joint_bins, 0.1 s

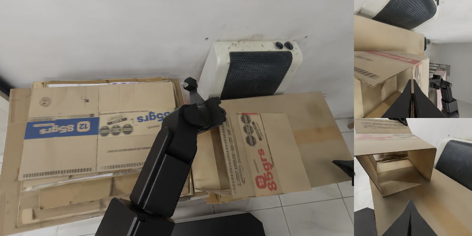R joints -2 41 6 -75 -14 63 -20, 364 -268 154, 46 87 -20, 88 -47 1, 0. L joints 38 -31 -39 83 105 21 -52, 524 114 243, 31 -80 -52, 0 -54 84, 2. Camera 315 322 733, 38 -15 -92, -12 -99 11

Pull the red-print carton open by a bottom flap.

130 122 128 121 118 118 151 0 128 128 128 128 128 128 128 0
